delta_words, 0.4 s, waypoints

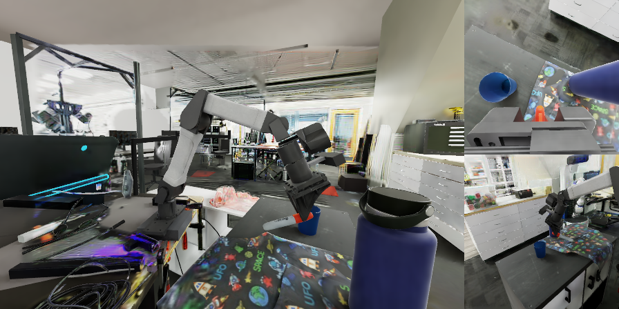R 191 207 409, 45 89 -7, -3 -6 -100, 18. Camera 319, 0 11 99, 100 -1 0

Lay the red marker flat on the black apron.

R left 57 down 50 near 18 tipaway 3 ccw 6 tipleft 15 close 5
